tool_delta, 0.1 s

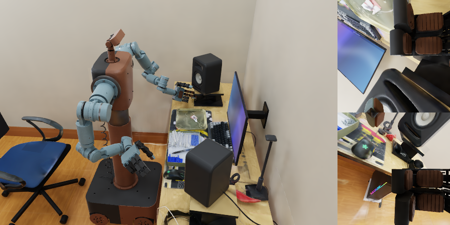R -106 1132 1154, 76 65 -7, 10 0 99, 145, tips -79 -43 124, -126 -204 92, -101 -217 86, -14 -82 62, 5 -92 53. L 186 1159 1969, 79 -25 -55, 50 80 34, 142, tips -81 48 121, -116 207 90, -89 216 89, -12 82 60, 8 92 54. Camera 1272, 0 56 83, 100 0 0

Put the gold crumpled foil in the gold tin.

R500500500500500500500 L509492482497518495503i500499501m501497502r500500500l500500500
